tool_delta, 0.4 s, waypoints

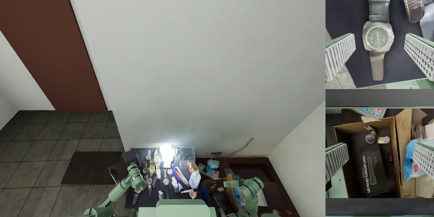R 505 1134 371, 1 96 29, 100 -1 -1, 85. L -165 1232 382, 1 100 0, 98 -1 -22, 70. Camera 1280, 1 71 71, 100 -2 0

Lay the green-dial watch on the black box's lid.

L499495532500500500501
